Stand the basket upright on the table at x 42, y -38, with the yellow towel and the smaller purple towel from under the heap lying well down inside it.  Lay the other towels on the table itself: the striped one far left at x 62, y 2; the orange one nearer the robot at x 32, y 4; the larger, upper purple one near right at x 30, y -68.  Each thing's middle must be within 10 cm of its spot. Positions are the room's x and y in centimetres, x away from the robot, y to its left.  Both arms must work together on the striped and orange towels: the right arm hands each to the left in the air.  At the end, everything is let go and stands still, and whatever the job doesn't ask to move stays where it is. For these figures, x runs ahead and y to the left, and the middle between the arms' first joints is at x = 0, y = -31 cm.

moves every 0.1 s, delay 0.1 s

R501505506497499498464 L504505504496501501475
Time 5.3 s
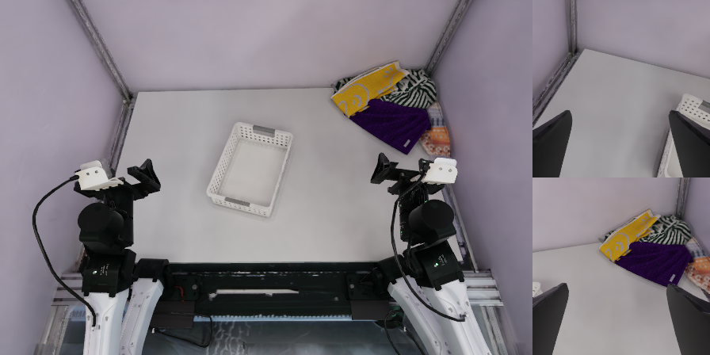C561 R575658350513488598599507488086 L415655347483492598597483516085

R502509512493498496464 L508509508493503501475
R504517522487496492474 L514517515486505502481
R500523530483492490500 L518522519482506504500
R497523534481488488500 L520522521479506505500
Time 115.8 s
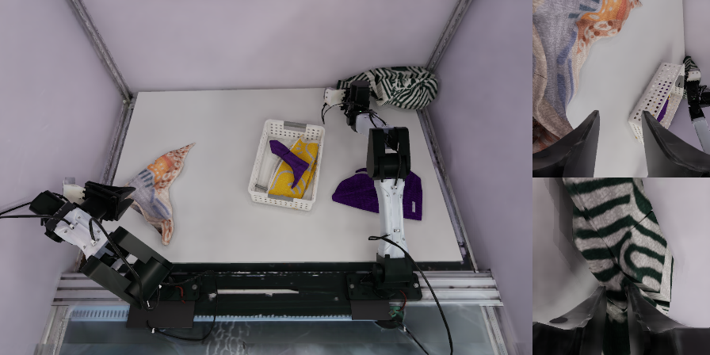C561 R585727469509541591502409541014 L397701350518553583536418545035

R500497501
R501497501
R501498501
R501494499502501503490 L500500500500499500540
R502490497503502506490 L500500500500499500540
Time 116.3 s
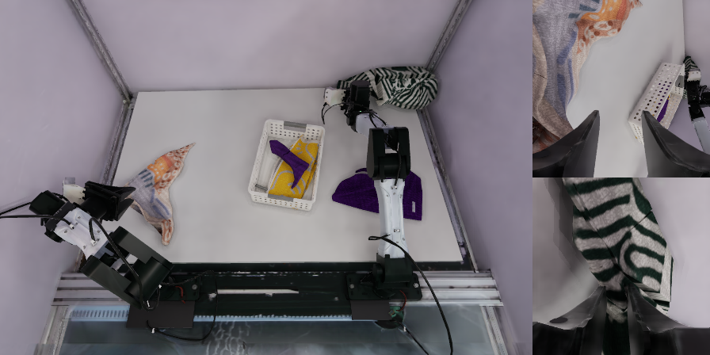C561 R585727469509540591502409540014 L397701350518553583536418545040

R504483493506504512490 L500500500500499500540
R505480490509505517490 L501500499499499499512
R504480488510506521490 L501501499499499499508
R503484487510507525490
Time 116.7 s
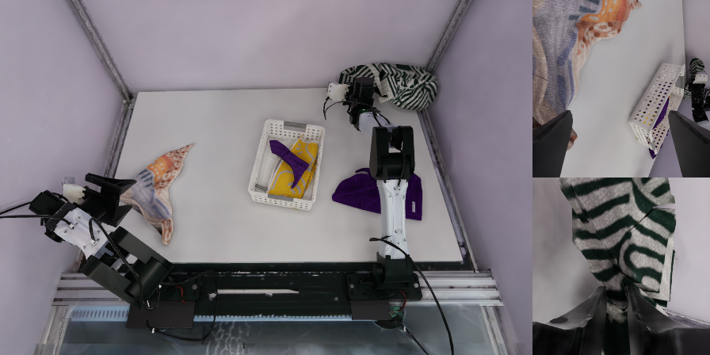C561 R587717468508532594513406531014 L397701351517553583536418545085

R503484485508507527490
R503483484506506529490
R501478484504504530490
R498475484503502531490
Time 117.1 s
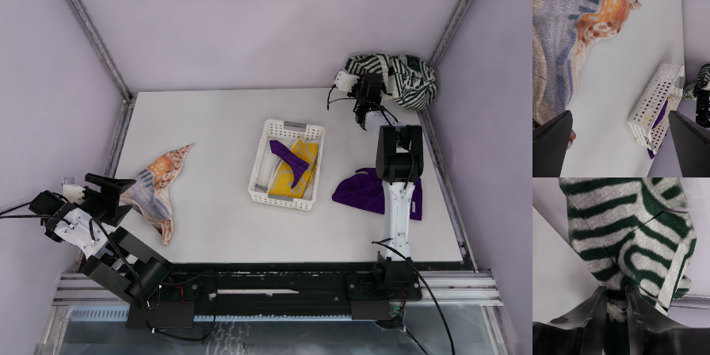C561 R589705465509522597536408518013 L397700351517553583535418545085

R494490488500501525490
R493495488498500525490 L501502499
R492501488496499526490 L501502499
R493515489493499521490 L501502499
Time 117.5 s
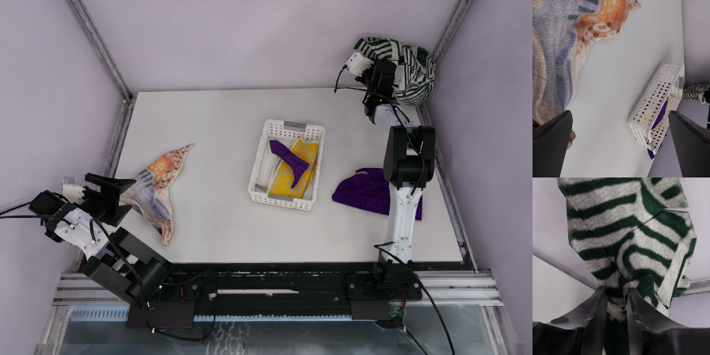C561 R590689463506513599555417507013 L397700351517553583535418545085

R493508487494499523490 L501502499
R495502487494499525490 L501502499
R494511489492499522490 L501502499
R495505488493499524490 L505495502502503501500
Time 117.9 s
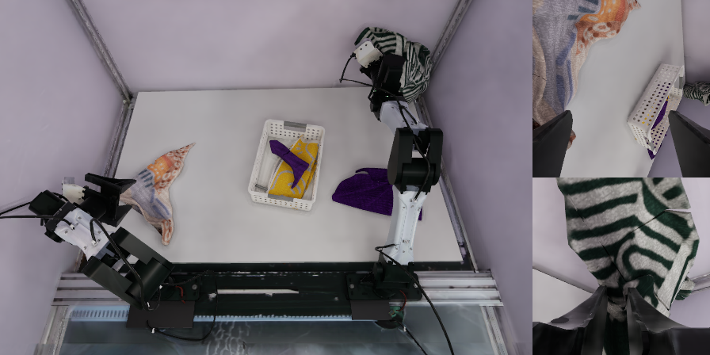C561 R590679460503508600569428504013 L397700351517553583536418545085

R494502488494499525490 L510488504505506502500
R493510491492499522490 L509488504505505502500
R493504490493499524490 L515476509509509503500
R492499489494499526490 L521465513514513504500
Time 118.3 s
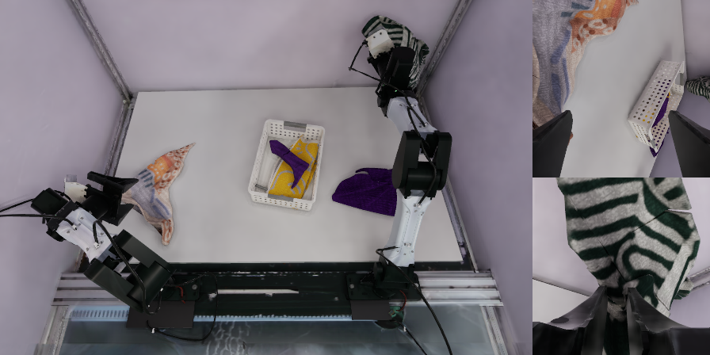C561 R590670457501505600580440502013 L399699351518552583539418542085

R490494488495499529490 L528454517518517506500
R488486486497500531490 L529444520522519507500
R481478483495495530490 L528438521524520508500
R474474481494490528490 L528437522525520508500
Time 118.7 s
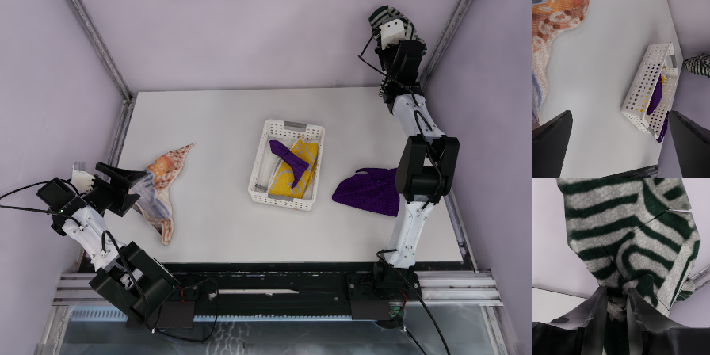C561 R587659453500501600592460501013 L409689355531542586549416524085

R464474478491483524490 L528438522525520508500
R457475475489479522490 L529438521525520508500
R448481472487476520490 L529437521525520509500
R442487471486474520490 L529437521526520509500
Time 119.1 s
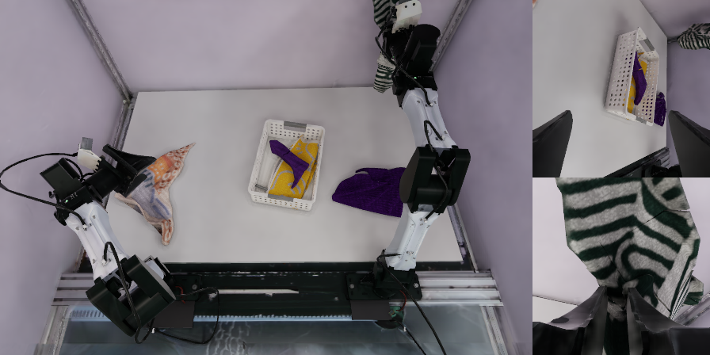C561 R580643446486496599596475512013 L417677360543530585555416501085

R443500473485475518490 L526442520524518509500
R446510477484477516490 L523449519522516508500
R447517480484479514490 L519455518519514507500
R446520481484478510490 L521456519519514507500
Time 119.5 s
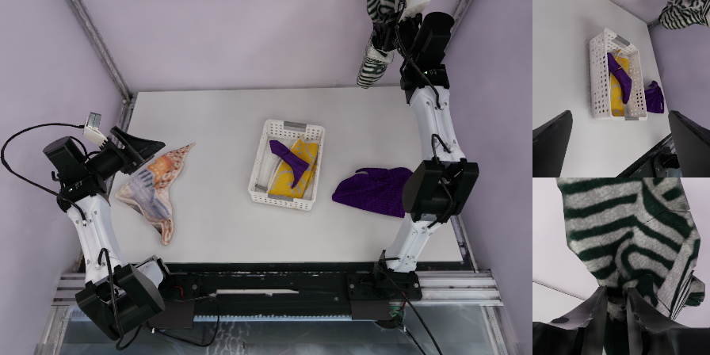C561 R568630436466494594594486532013 L426663365556518581559422476085

R446520479485476507490 L524455520520515507500
R454522483486479505490 L520460518519513506500
R454522481486478504490 L521461519519513507500
R452523479487478503490 L521461520520513507500
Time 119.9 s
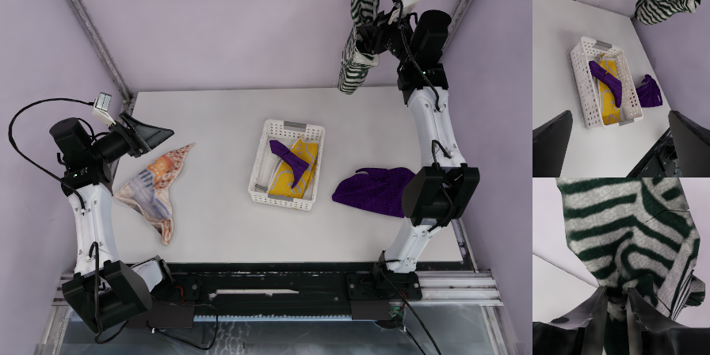C561 R556628429449495586586490550013 L434655370566510574557429459085

R455524481487480502490 L520463518519512507500
R453525478487479502490 L523463519520513507500
R452528477487478501490 L523464520520513507500
R456531480486480501490 L522466519519512507500
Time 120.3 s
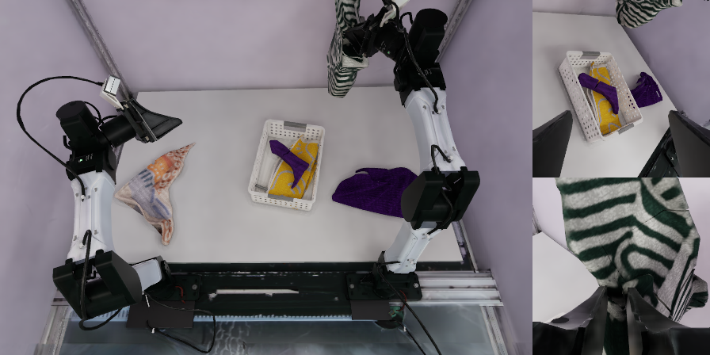C561 R546625422434494575575489565013 L441647375575505566554437444085

R454535479485479501490 L524467521520513507500
R453538479484478500490 L524469522521513508500
R457540482483480500490 L523471521520512507500
R456540481483479499490 L524471522521512507500
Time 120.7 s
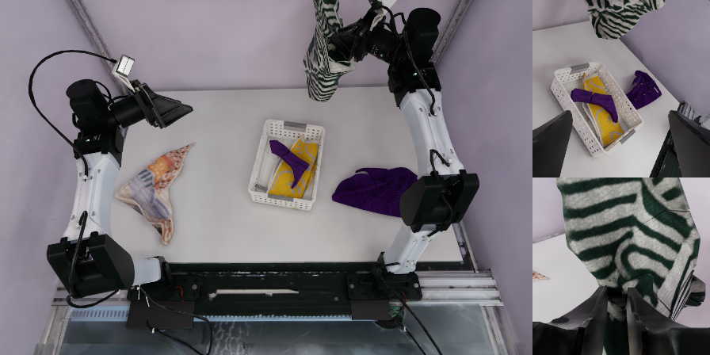C561 R533623413420494559559487579013 L450639382584500554547449428085

R455540479483478499490 L525472522521513507500
R458539482483480499490 L523472521521512507500
R456538480484479499490 L525472522521512507500
R455537480484479498490 L526474522521512507500
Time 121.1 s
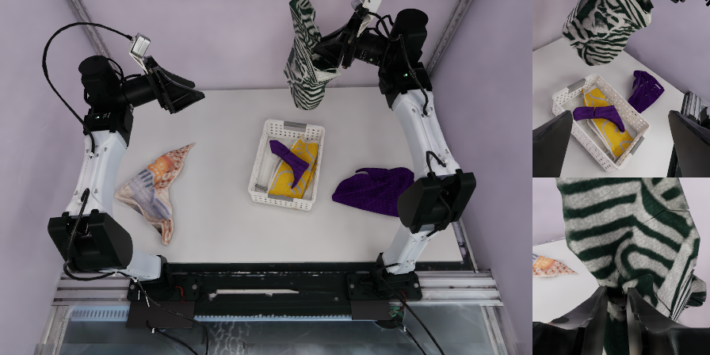C561 R524624407411495545545487588013 L457634387590498544540460418085

R459537483484481498490 L523476520519511506500
R457537483484480497490 L526478521518513507500
R456536483484479497490 L527481522517513507500
R461536489484482496490 L523483520515512506500
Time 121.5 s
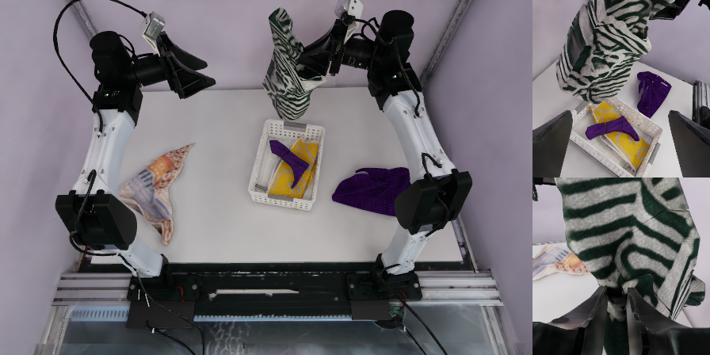C561 R514624398404495528528486595013 L465626393595496532531477408085

R463540494483484496490 L527486519515513506500
R467545499481486495490 L528488518514514507500
R474547505481490495490 L523490515512511506500
R479546509481493495490 L530498506507510504500
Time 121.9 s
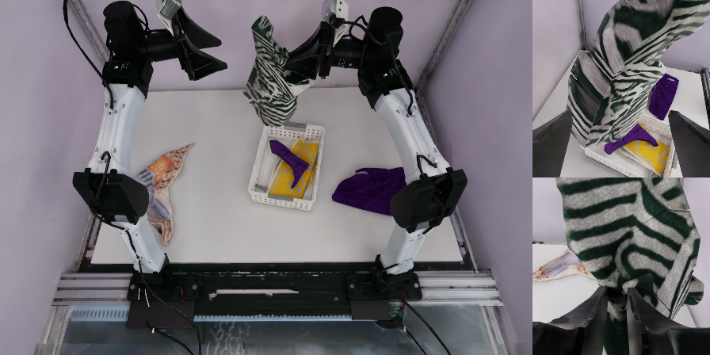C561 R506622390401495512513484598013 L474618400598497519519495402085

R485544512481496495490 L534508498501508503500
R487543514482498495490 L531505497500506502500
R487543515482499495490 L532502496501505501500
R487543515482499495490 L527504498500503501500
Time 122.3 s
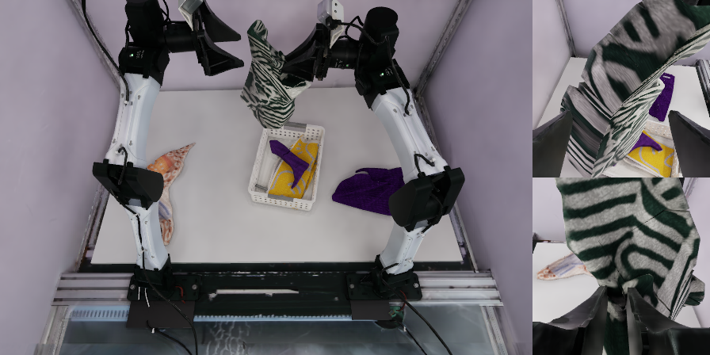C561 R505623389400496509509485598012 L486618398600500507507498400085

R488541514482499495490 L523504499
R492534512485500496490 L520502501502500500500
R497522507490501497490 L518503502501500500500
R500508502495501499490 L514503503
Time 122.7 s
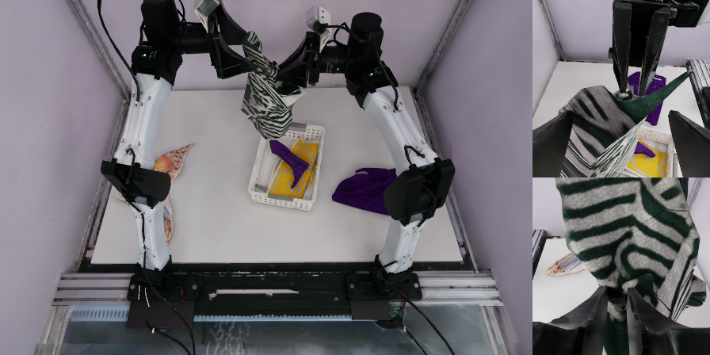C561 R502632393400500507507497600012 L492618395600500504504497400085

L511503505502499500500
R501498498 L510502505
R501498498 L510502505502499500500
R501498498 L510502505
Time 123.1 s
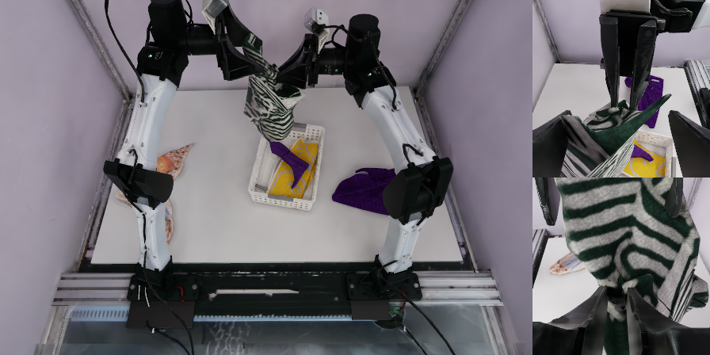C561 R502634393400502508508500600012 L496618394600500503503497400085

R501498498 L510502505502500500500
R501498498 L507502506
R501498498 L504502507
R501498498 L502503507
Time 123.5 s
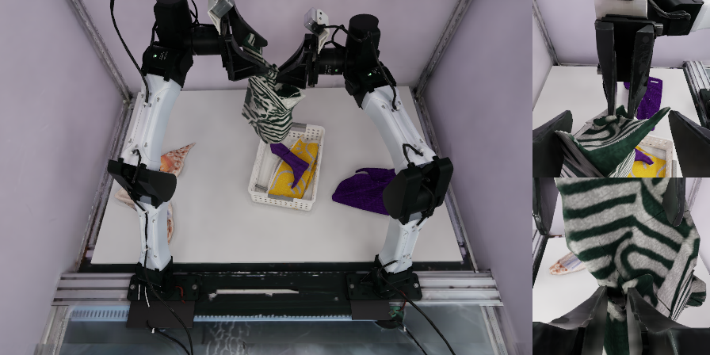C561 R502634393400502508508500600012 L498618393600500501501498400085

R501498498 L501502506
R501496498 L501502506
R501496498 L501502506
R501495498 L501502506
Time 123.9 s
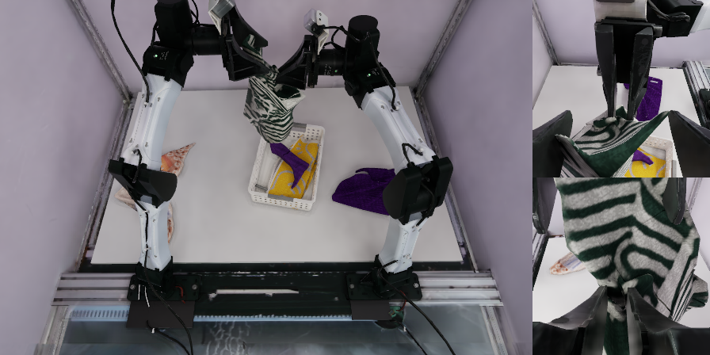C561 R502634393400502508508500600012 L498618394600500502502498400085

R501496498 L501501505
R501497499 L500500503
hold
hold
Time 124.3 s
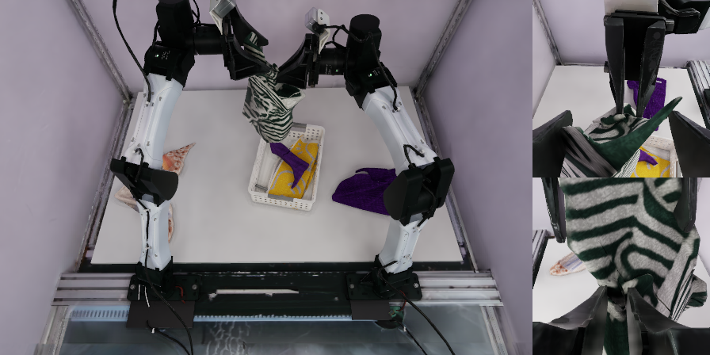C561 R502633393400501508508499600012 L499619395600500503503499400085

hold
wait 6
R500501501500497499490 L497499497500502500500
R500501501499494500490 L495499495500504500500
R500501501499494500490 L495499495500503500500
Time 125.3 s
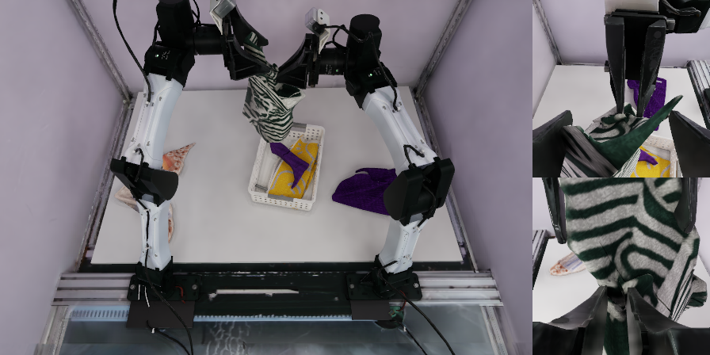C561 R502632392400501508508499600012 L499619395600500502502499400085

R499505502499489500490 L495499493500505500500
R498511503498486499490 L494501494500506500500
R498511504497487499490 L494501495500506500500
R500513502496488499490 L494501497500505500500
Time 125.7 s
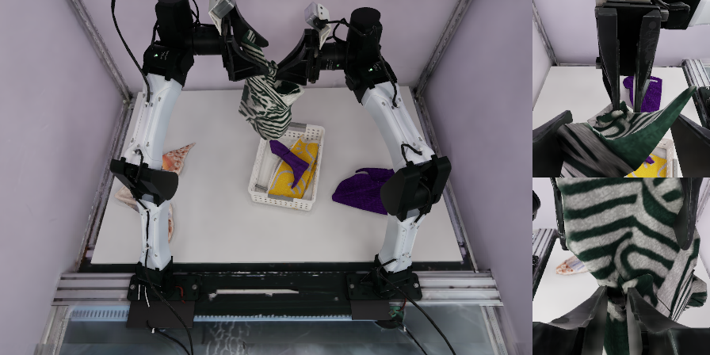C561 R501630392400500498498497600012 L498618392600500499499499400085

R501513502496489499490 L495503500500503500500
R501512502497491499490 L495506502
R500511504497494499490 L495506503
R500513504497496498490 L495506503
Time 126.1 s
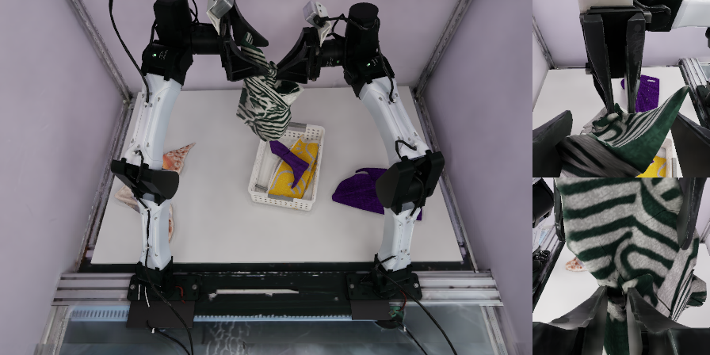C561 R501630391400500490490497600012 L498619392600500497497498400085

R500512504497497499490 L495500501
R500512505497498499490 L497498499
R500513505497498499490 L499497498
R500512505497499499490 L500498498
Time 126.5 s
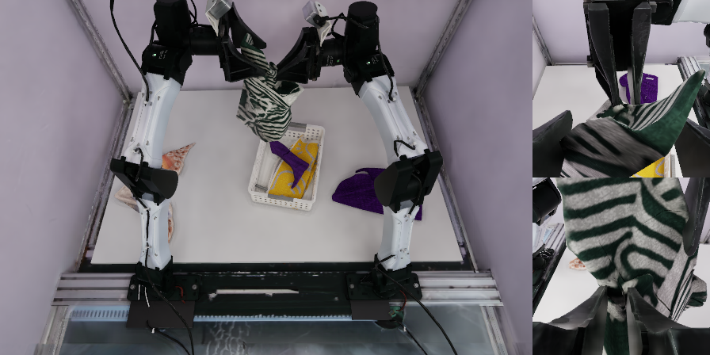C561 R502630391401500488488498599012 L497620393600500496496498400085

R500510505 L500496497
R500505502 L500496498
L500495497
R500497498 L500494497
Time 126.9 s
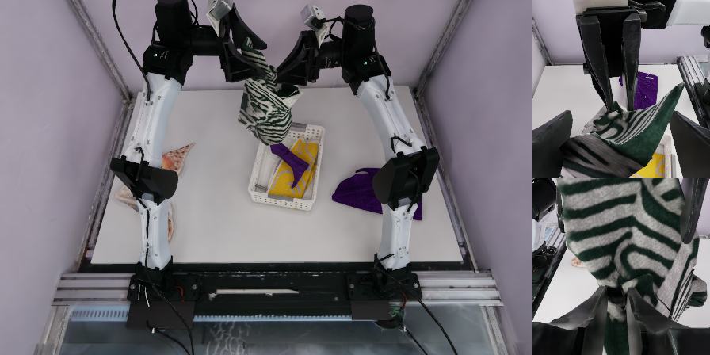C561 R501634393401501488488501599012 L497620393600500496496498400085

R500497498 L500495497
R500497498 L500495497
R500497498 L500495497
R500497498 L500496497
R500497498 L500496497
R500497498 L500498498
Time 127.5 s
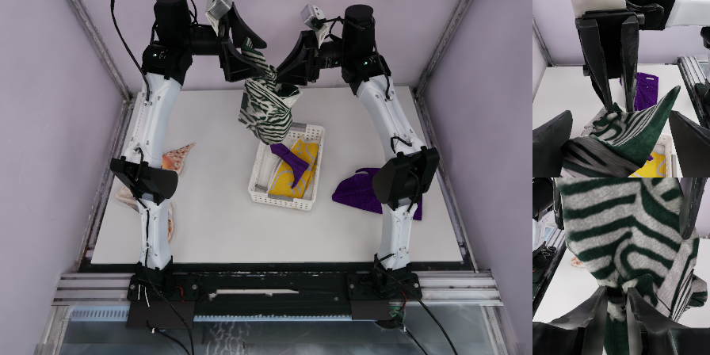C561 R501634393401501488488501599012 L497619393600500496496499400085

R500497498
R500497498 L501502501
R500497498 L501503502
R501497499 L501503502
R501498499 L501503502
R501498499 L501502502
R500498498 L501502502
R500498498 L501502502
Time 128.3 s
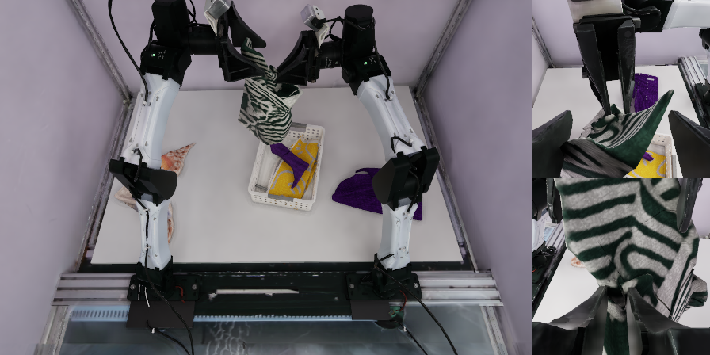C561 R501634393401501488488501599012 L497618392600500496496500400085

R500498498 L501504502
R501498499 L501505503
R501498499 L501505503
R500498499 L501505503
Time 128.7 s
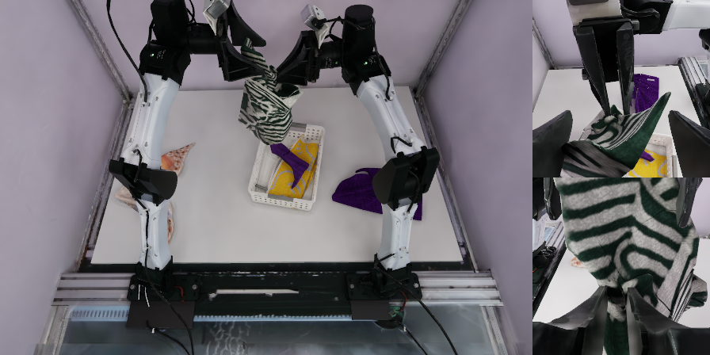C561 R501634392401501488488501599012 L497618392600500496496501400085

L501505503
L501505503
L501504503
L501504503
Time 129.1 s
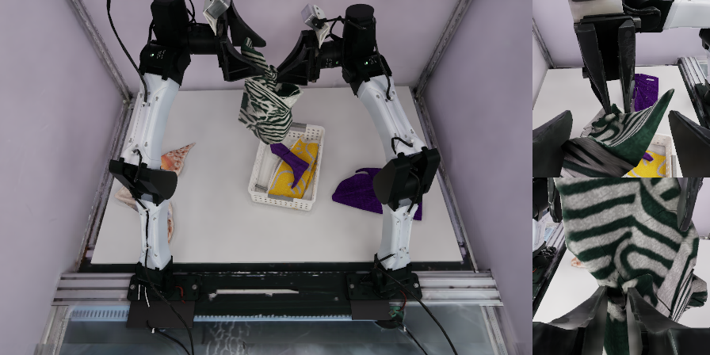C561 R502633392401501488488500599012 L497618392600500496496500400085

L501504503
L501504503
L500503502
hold
hold
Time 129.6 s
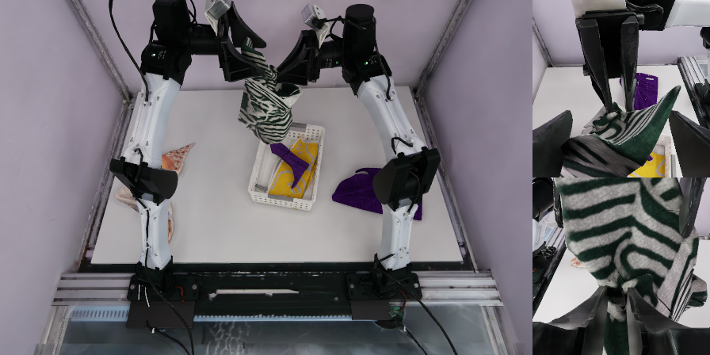C561 R502633392401501488488500599012 L497619393600500496496499400085

hold
L500500500500500500460
L500500500500500500460
L500500500500500500460
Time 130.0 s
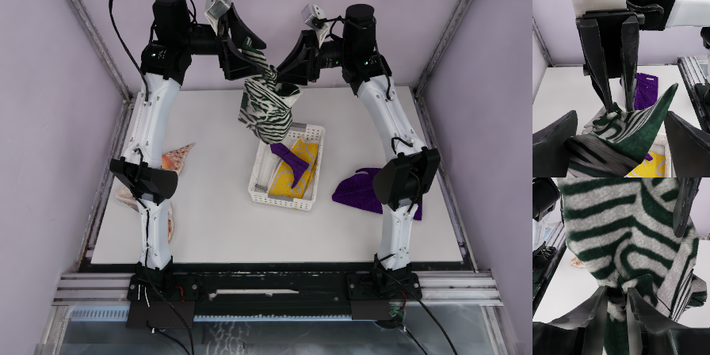C561 R502633392401501488488500599012 L497619393600500496496499400047

L500500500500500500460
L500500500500500500460
L500500500500500500471
R498501499 L500500501500500500483
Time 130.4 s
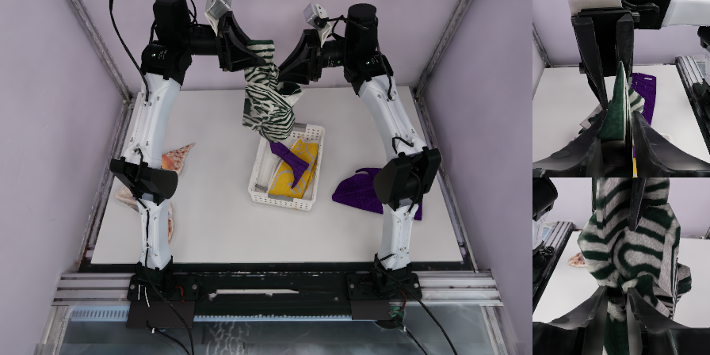C561 R503633393401501489489499599012 L497619392600500495495499400018

R498500499 L500500501500499500484
R498500499 L500500501500499500484
R498500499 L500500502500499500484
hold
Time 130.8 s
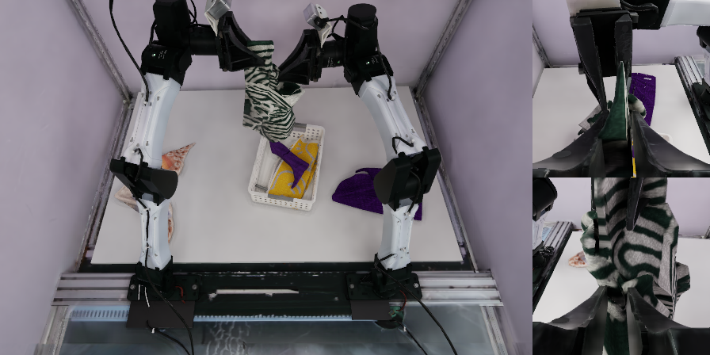C561 R503633393401501489489500599012 L497619392600500495495499400017

R499500499
hold
hold
hold
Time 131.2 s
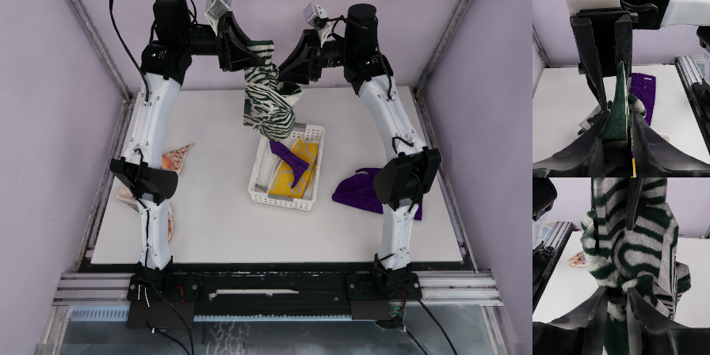C561 R503633393401501489489500599012 L497619392600500495495499400017

hold
hold
hold
hold
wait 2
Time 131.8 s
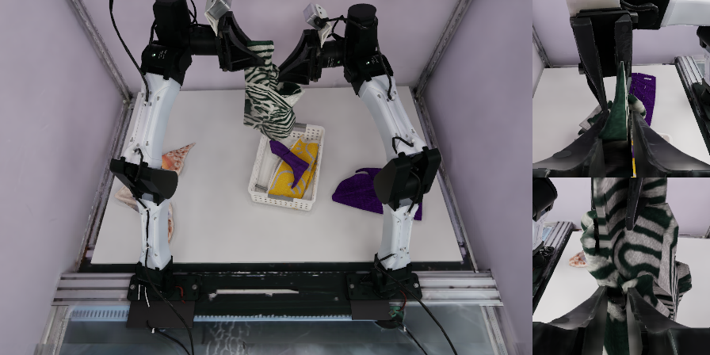C561 R503633393401501489489500599012 L497619392600500495495499400017

hold
hold
hold
hold
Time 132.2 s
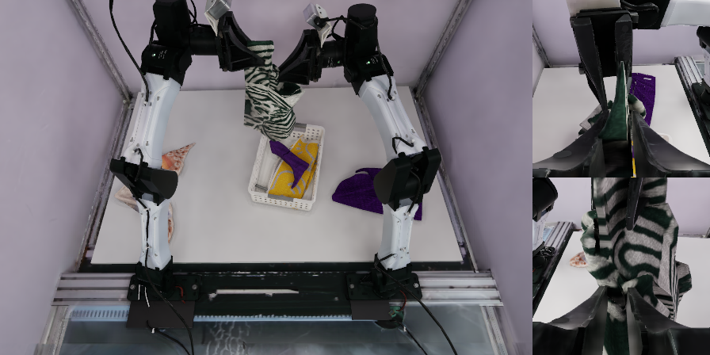C561 R503633393401501489489501599012 L497619392600500495495498400016

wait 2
R499500499500500500529
R499500499500500500529
R499500499501500500526
R502501502 L500499495
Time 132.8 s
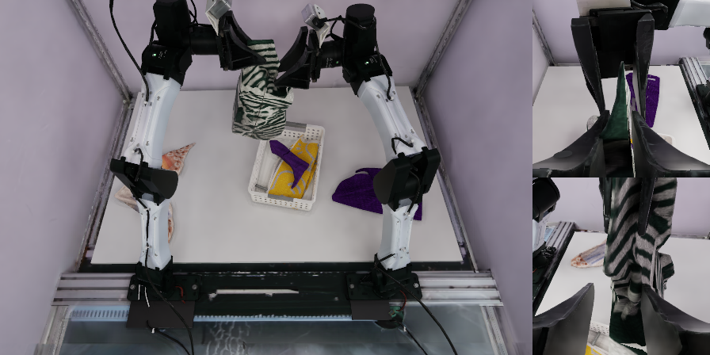C561 R501633392401501488488500599040 L497619394600500499499498400016

R504501504 L500498493500504500490
R504501504 L499497492501505500490
R504501504 L499497492501505500490
R504501504 L499497491501504500490
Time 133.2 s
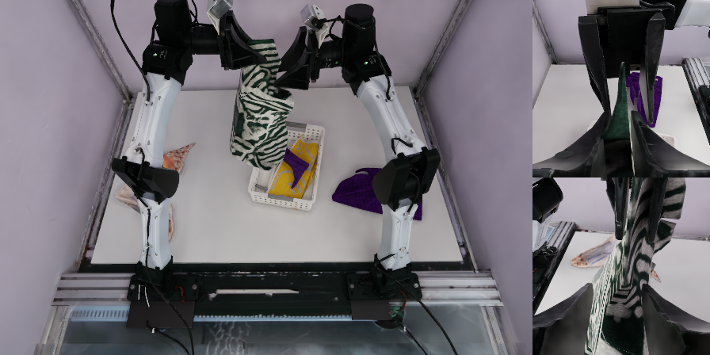C561 R501633392401501487487499599040 L497620395600501499499498400015

R503501503 L499497492500503500490
R511501504499505500500 L498496493
R519501505499508500500 L499496495
R533501506499514500500 L495496501501497499490
